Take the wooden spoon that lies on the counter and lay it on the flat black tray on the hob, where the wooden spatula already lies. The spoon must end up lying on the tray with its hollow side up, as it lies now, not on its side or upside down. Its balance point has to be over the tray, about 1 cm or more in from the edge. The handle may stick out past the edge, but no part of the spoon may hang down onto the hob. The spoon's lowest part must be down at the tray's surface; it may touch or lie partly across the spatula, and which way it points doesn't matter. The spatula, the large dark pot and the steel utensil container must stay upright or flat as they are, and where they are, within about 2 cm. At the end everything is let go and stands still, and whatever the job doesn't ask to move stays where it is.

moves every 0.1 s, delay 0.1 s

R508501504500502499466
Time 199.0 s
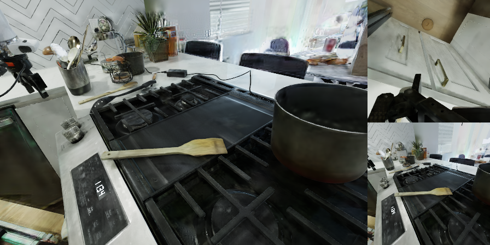C532 R350563422495598517411488545083e338451302

R517503508500503498466
R532505516501508495470
R545507524501512493479
R555509531501517491489
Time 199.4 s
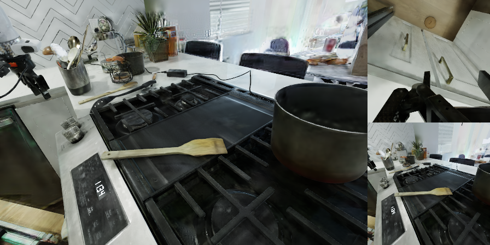C532 R354563423498598518413490548057e338451304

R559511535501519490500
R556511536501518490500
R552511535501516492500
R544509532501512494500
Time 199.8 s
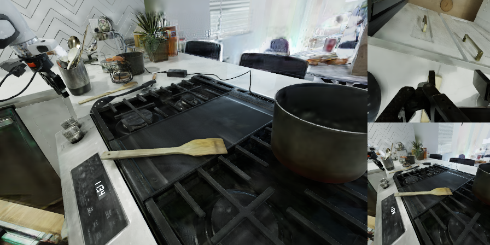C532 R371566430511598517421498562050e340451314

R539507529501508496500
R531505524501505498500
R526504520501503499500
R518502515
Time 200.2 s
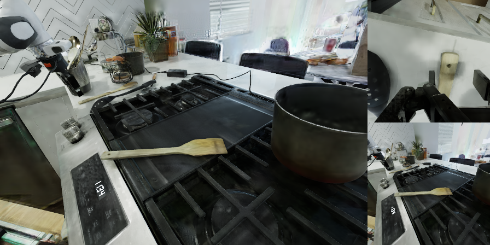C532 R382569436516597516426501568050e344452323

R512500510
R508499507
R506498505
R506498505
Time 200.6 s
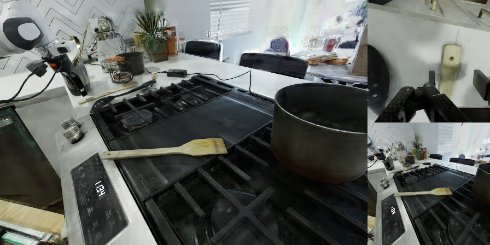C532 R384570438516597516427500569050e346452326

R506498504
R505499504
R504500502
R502500501
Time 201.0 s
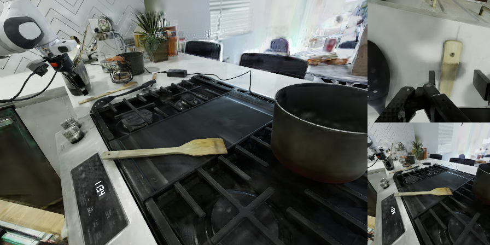C532 R385569439517597517427501568050e346452326

hold
hold
hold
hold
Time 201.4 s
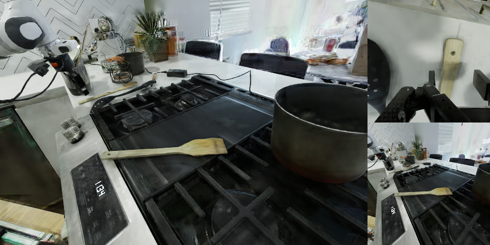C532 R386569439517597517427501569050e346452327

R499506500500501500500
R499513501500503500500
R499518500500504500500
R498520500500503500500
R498518499
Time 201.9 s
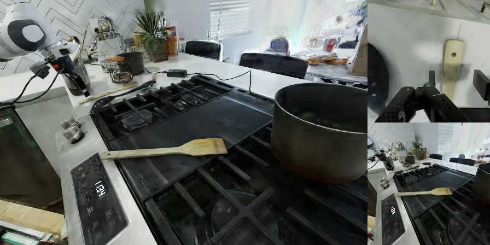C532 R386572440518597517429501571050e347453328

R498516498
R498513497
R498511497
R498508496
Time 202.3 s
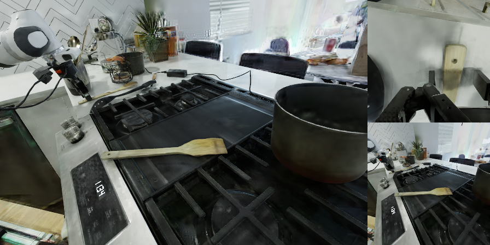C532 R386576440518597516430501571050e348454331

R498505495
R498503495
R498501495
R498501495
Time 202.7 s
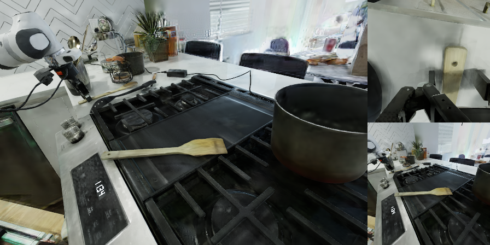C532 R386578441518597516430501571050e349454332

R498501495
R499501495
R499500495
R499499496
R500498497
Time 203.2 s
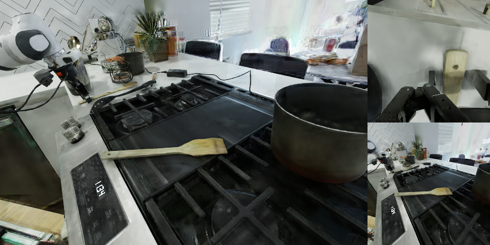C532 R385578440517597516430500571050e349454332

R500498497
R500498498
R500498499
hold
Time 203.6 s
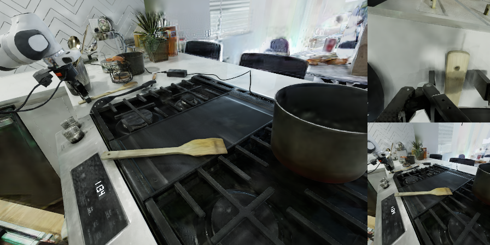C532 R385578439518597516430501572050e349454332

hold
hold
hold
R500500500500500500460
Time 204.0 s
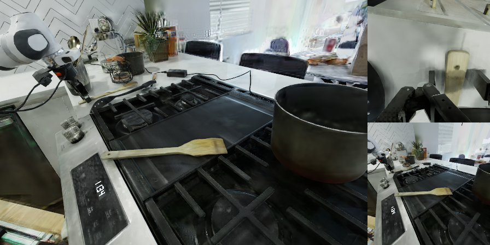C532 R385578439518597517430500572050e348454331

R500500500500500500460
R500500500500500500460
R500500500500500500462
R499501500499500500471
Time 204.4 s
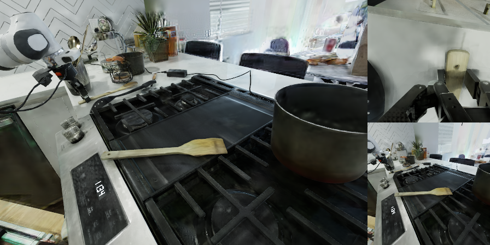C532 R386578439518597517430500572028e348454331

R499501500499500500474
R499501500499500500475
R499493499499500501475
R499485498
R499467496
R498451495
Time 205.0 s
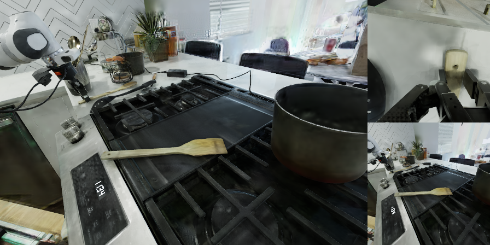C532 R386576439518597516430501572025e348453330

R502433490
R506422486
R523433473500499501490
R539447462
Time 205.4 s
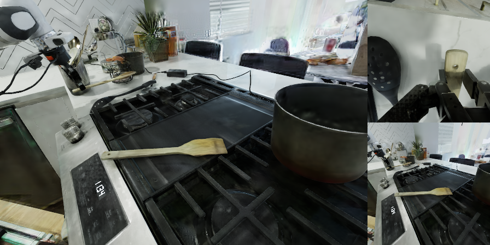C532 R387560436519597516431501573025e343451320

R554471452500500502490
R560489448
R561501447500501503490
R560504448500501503490
